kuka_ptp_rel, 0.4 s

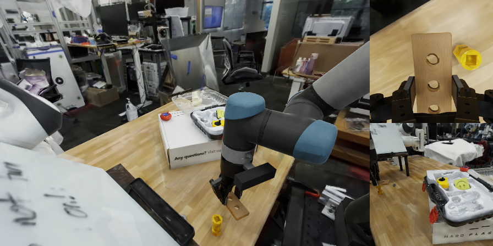R joints -185 -88 144 -145 -90 210, 346 104 116, 0 0 -100, 58 82 0, 38. Camera 265 450 559, 48 -72 -50, -85 -53 -4

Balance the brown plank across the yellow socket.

PTP_REL {A1 3.81, A2 2.94, A3 -1.64, A4 -1.30, A5 -0.02, A6 3.82}
GRIP(0.4)
